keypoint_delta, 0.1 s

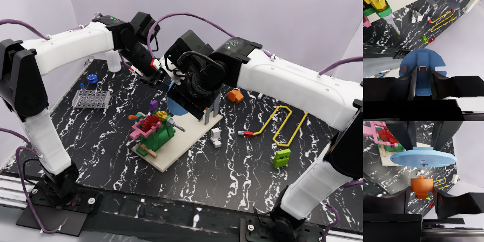R 53 457 557, -15 72 67, 56 -49 66, 61. L -4 467 621, 67 74 0, 57 -51 65, 32. Camera 716, 0 69 72, 100 0 0

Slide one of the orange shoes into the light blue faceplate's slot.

R497493498518477531472516477 L501499497486511468522478508
